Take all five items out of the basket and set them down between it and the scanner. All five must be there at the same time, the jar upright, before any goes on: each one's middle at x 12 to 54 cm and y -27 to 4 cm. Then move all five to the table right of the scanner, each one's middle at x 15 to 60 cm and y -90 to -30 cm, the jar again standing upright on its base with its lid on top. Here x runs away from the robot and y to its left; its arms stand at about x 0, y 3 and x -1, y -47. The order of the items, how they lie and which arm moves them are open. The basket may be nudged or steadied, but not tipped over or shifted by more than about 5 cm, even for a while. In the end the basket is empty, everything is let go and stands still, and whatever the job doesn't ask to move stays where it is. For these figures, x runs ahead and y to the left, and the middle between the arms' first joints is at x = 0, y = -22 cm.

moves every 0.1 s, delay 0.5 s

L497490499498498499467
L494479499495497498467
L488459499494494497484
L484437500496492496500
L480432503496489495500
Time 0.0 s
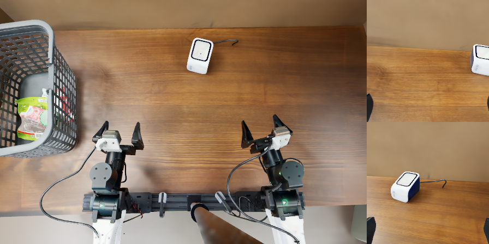C572 R558675310481503598598503519104 L449679307505509599599490495103

L478434506495488495500
L474437510494487495500
L471439512494486496500
L469442514493485496500
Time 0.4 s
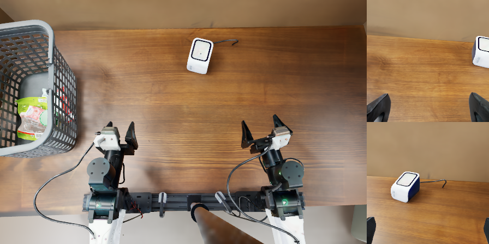C572 R558675310481503598598503519104 L448674306503521598599488499071

L467445515493485497500
L461449518493483497500
L457453519493483498500
L455461517493484498500
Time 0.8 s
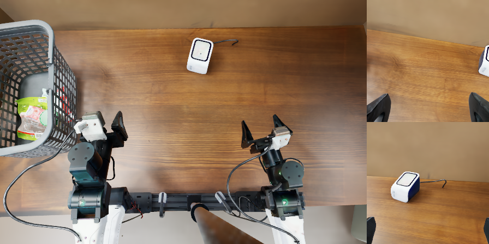C572 R558675310481503598598503519104 L441657309493534594598484513071

L455466514494485499500
L460471511496487500500
L460473510496488500500
L457476509495488500500
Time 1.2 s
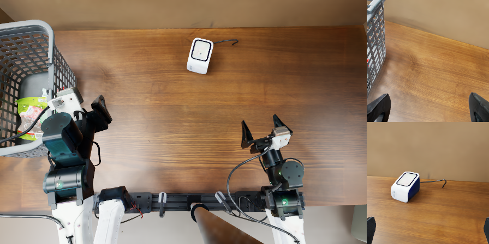C572 R558675310481503598598503519104 L430645315481549585594483530071

L455479510495488500500
L454482509495489500500
L454483508495489500500
L454484507495490501500
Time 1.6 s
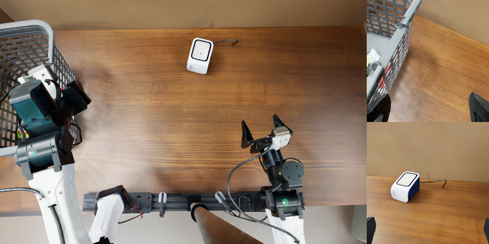C572 R558675310481503598598503519104 L417641320472560575588485545071

L454486507495491500500
L454488505496491500500
L458489504497492501500
L469490503498495502500
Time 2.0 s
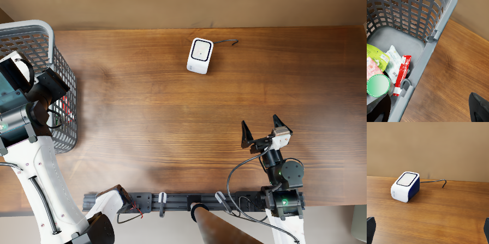C572 R558675310481503598598503519104 L403639323466569563580486558071

L474489502499496502500
L476489500500496502500
L476490500500496502500
L480492500500497502500
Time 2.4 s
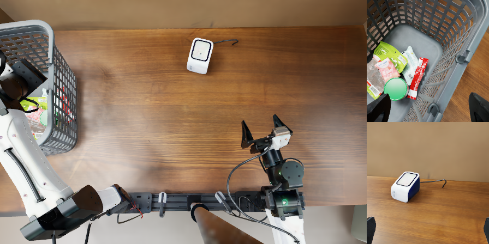C572 R558675310481503598598503519104 L389639325463576554573488567071

L483492500500498502500
L484492500
L485492500500498502500
L485492500
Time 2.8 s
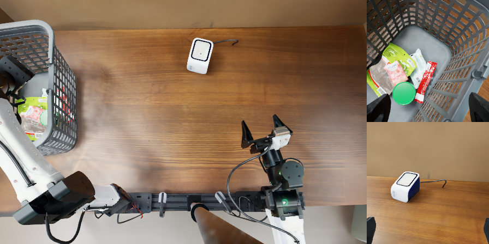C572 R558675310481503598598503519104 L383639325461578550570489571071

L485493500500498502500
L487492500
L491492500
L493491500
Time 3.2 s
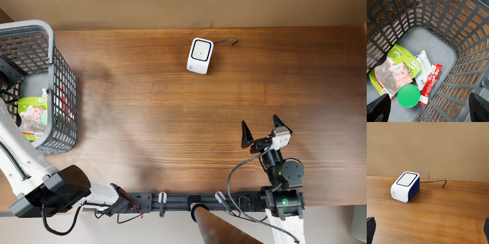C572 R558675310481503598598503519104 L379639325461579548568490573071

L493491499
L493491500
L493492500
L495494499
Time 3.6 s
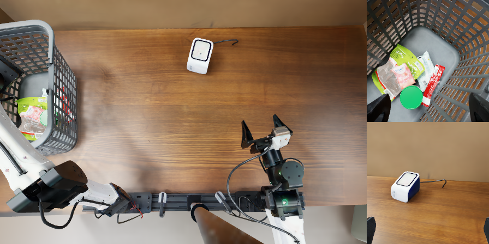C572 R558675310481503598598503519104 L377640326461579547567490574071

L497497499
L498499499
hold
hold
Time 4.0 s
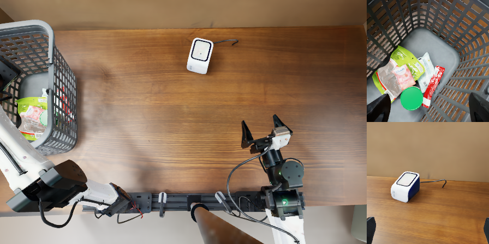C572 R558675310481503598598503519104 L376638326460579547567490574071

L497505498499497498500
L495510497498495495500
L492520495496491491500
L489527495495488488500
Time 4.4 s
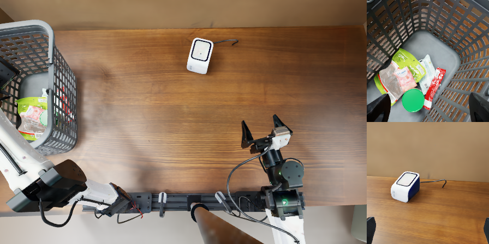C572 R558675310481503598598503519104 L375638325459578547567490574071

L488534494494485486500
L487537494494483485500
L487539494495482485500
L487540495495481485500
L492528496497485489500
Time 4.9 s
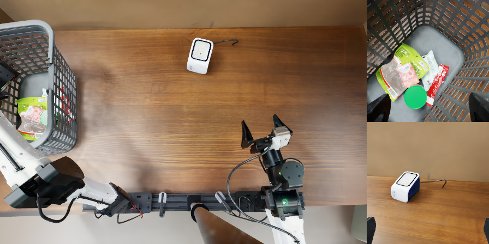C572 R558675310481503598598503519104 L373643324463583541562490578071

L493529497497486490500
L493532496497486490500
L494532495496486490500
L494540495495487490500
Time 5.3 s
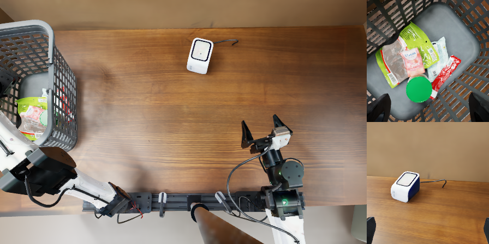C572 R558675310481503598598503519104 L368656322471592528548489587071

L496543496495489490500
L497543496495490491500
L498538496496491493500
L500533498497493494500
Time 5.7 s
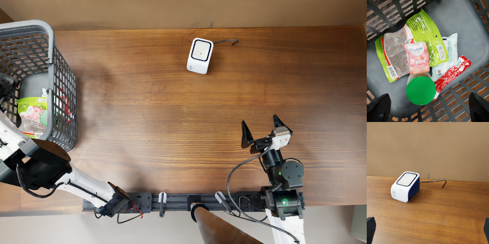C572 R558675310481503598598503519104 L365665321477595521535488593071

L501528499498495496500
L501527499499496497500
L502526498498497496500
L503522497498497496500
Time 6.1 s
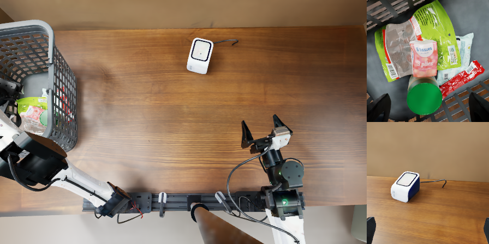C572 R558675310481503598598503519104 L363676320482597515527490596071

L502518498499497497500
L503520498499497497500
L504520498498497497500
L504519498498497497500
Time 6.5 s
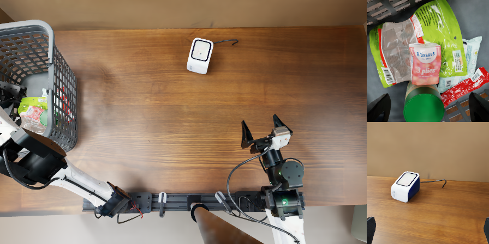C572 R558675310481503598598503519104 L362682321483598514524490597071

L504516498498498497500
L504514498498498497500
L504513498498498497500
L504512498499498497500
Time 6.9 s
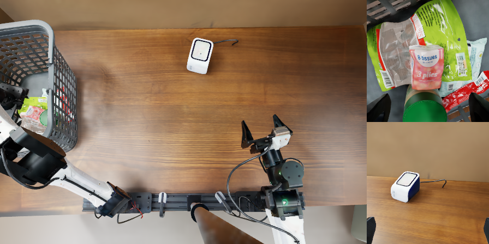C572 R558675310481503598598503519104 L361685321483598514524490597071

L504512498499498497500
L504512498499498497500
L504509498499498497500
L502506499
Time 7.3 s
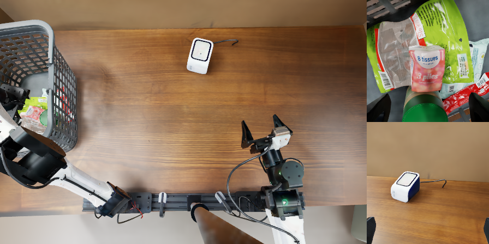C572 R558675310481503598598503519104 L361686321483598514523490597071

L502503500
L501502500
hold
hold
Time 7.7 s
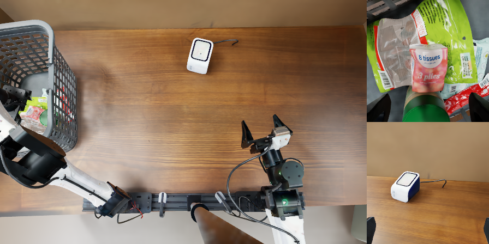C572 R558675310481503598598503519104 L362688320485598512522491597071

hold
L500512504498500500500
L499523507497499501500
L498532507497499500500
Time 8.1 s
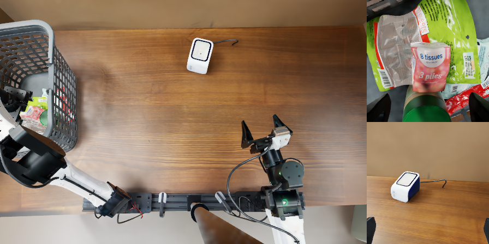C572 R558675310481503598598503519104 L362689320485598512521491597071

L498535504497500500500
L498528503
L499522502
L499515502
L500511501
L500506501498501501495
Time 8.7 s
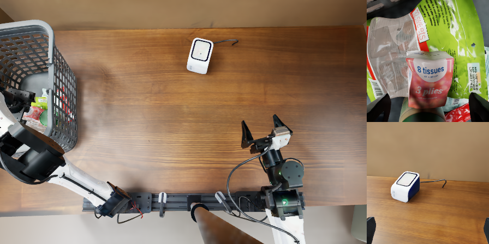C572 R558675310481503598598503519104 L360698322485598512519491598071

L501503501498501501495
L500501501498501502491
L500499501498501502491
L500499501498501502491
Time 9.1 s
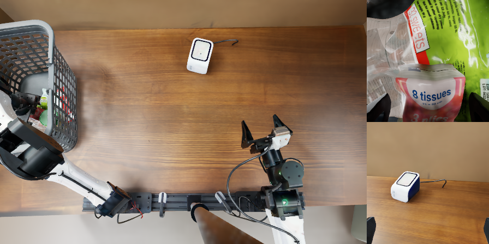C572 R558675310481503598598503519104 L359705323486598511519492598071

L501499501498501502491
L499493501500500503491
L500487501501500503491
L499475502504500505491
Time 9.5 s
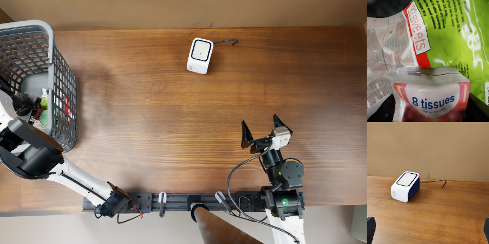C572 R558675310481503598598503519104 L359706323486598511519492598059

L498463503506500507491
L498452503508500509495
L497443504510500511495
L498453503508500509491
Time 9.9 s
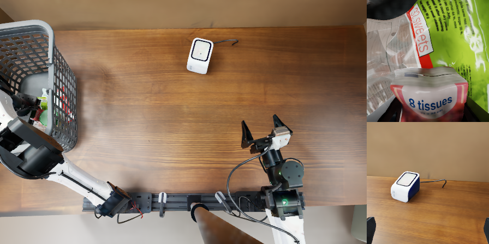C572 R558675310481503598598503519104 L359706322485598510519493598050

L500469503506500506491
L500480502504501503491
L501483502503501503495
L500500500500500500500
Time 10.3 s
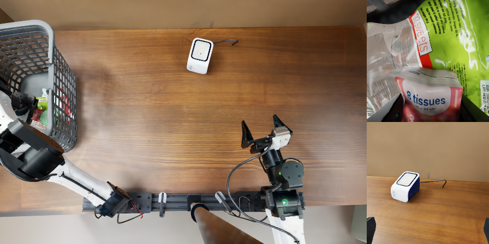C572 R558675310481503598598503519104 L358698322480597513519491598045

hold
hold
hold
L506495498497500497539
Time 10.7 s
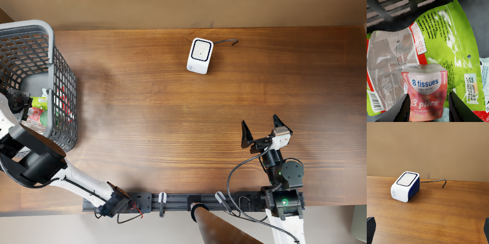C572 R558675310481503598598503519104 L358695322478596515519489597033

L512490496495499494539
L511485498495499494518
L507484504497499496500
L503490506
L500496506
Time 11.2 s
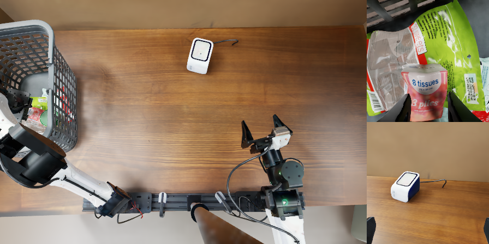C572 R558675310481503598598503519104 L359695322479597514519490598054

L499498505
L500499504
L500498504
L500498504
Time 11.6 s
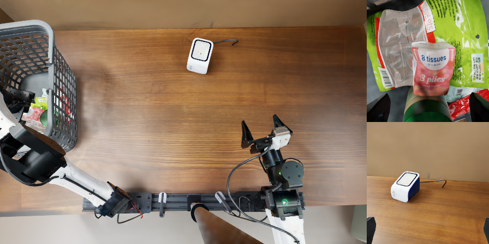C572 R558675310481503598598503519104 L363691320486599508518495598071

L499498504
L499499503
hold
hold
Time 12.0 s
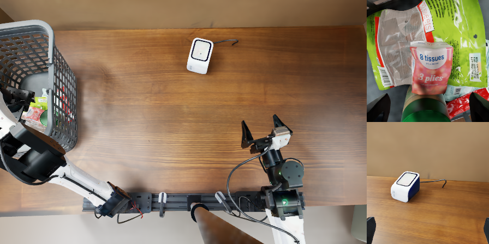C572 R558675310481503598598503519104 L362691320486599508517495598071

hold
L501503500500502501500
L502506499501504502500
L502512499501504502500
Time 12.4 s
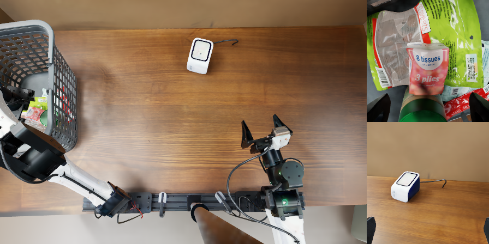C572 R558675310481503598598503519104 L362691321486599508517494598071

L504516496500505501500
L501515497500504501500
L500515498500503501500
L500514498
L501513497
L501514496
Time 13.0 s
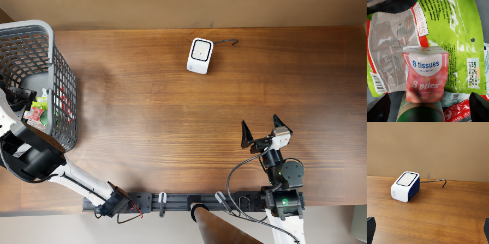C572 R558675310481503598598503519104 L362696322485599509519494598071

L501514496
L501516496
L501517495
L502516495
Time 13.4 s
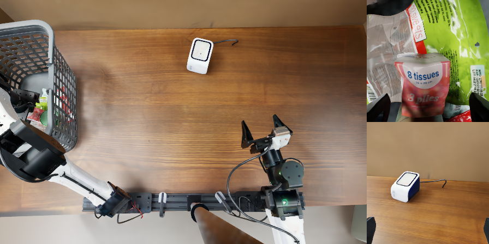C572 R558675310481503598598503519104 L361699322484598510520493598071

L502517495498502499500
L501517495498502499500
L502516495498502499500
L503514494498502498500
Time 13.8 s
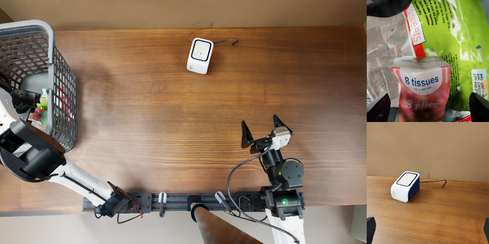C572 R558675310481503598598503519104 L360701323483598511520493598071

L503512494498502498500
L502510494498502499500
L502510494
L502510494
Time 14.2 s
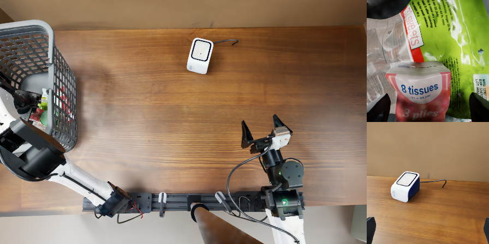C572 R558675310481503598598503519104 L360703324483598511520492598071

L501507495
L501504497
L500502498
hold
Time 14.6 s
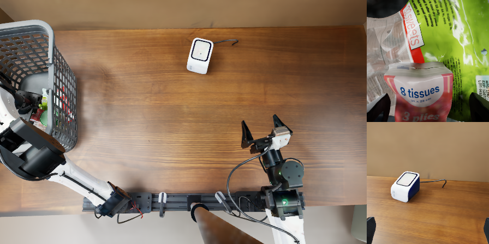C572 R558675310481503598598503519104 L360704323483598511520493598071

hold
hold
L500500500500500500495
L500500500500500500495
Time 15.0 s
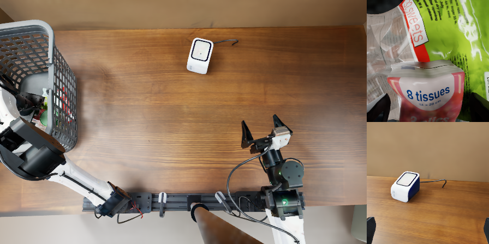C572 R558675310481503598598503519104 L361706323484598510522494597071

L500500500500500500491
L500500501500500500491
L500499501500500500491
L500499500500500500491
L500500500500500500491
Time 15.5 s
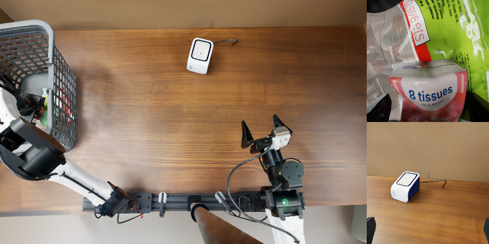C572 R558675310481503598598503519104 L361706322484598509522494597067

L500500500500500500491
L500499500501500500491
L500499500501500500491
L500499501500500500495
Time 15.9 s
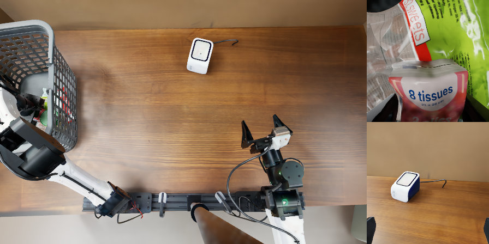C572 R558675310481503598598503519104 L361706322484598509522494597054

L500499501500500500495
L500499501501500500495
L499499500501500500506
hold
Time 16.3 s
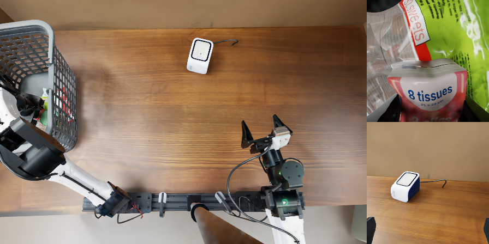C572 R558675310481503598598503519104 L361706322484598509522494597051

hold
L499494501501500501500
L498488501503500502500
L496476502505499504500
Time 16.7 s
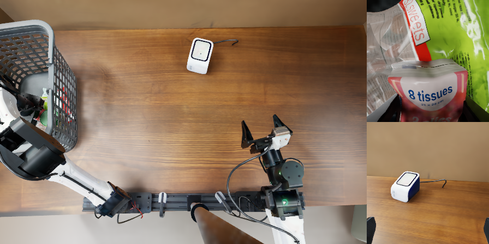C572 R558675310481503598598503519104 L361706322484598509522494597051

L494464503507499507500
L493453503509499509500
L492445503511499510500
L493455502509499508500
L494469501506499506500
L495480501504499504500
L495482501504499503500
L495482501504499503500
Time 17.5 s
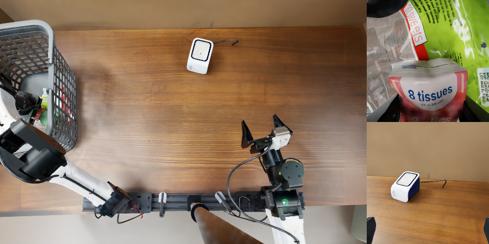C572 R558675310481503598598503519104 L361699323480597514523491597051

L495482501504499503500
L495483501504499503500
L496484502503499503500
L497488502503499502500
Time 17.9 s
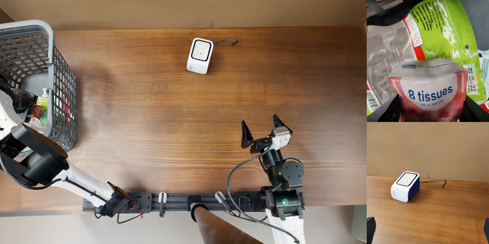C572 R558675310481503598598503519104 L360696323478596516523489597051

L498494502
hold
hold
hold
hold
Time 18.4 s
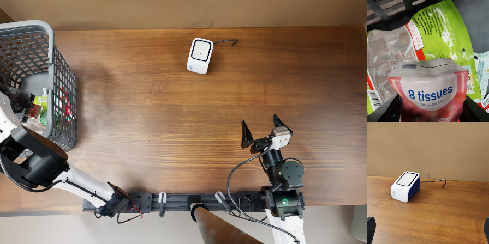C572 R558675310481503598598503519104 L359692323475595518523487597051

L503488498502500502500
L507475495504500504500
L512455495507501507500
L517443494508503509500
L523443498508505509500
L526447503506507508500
L529449510505509508500
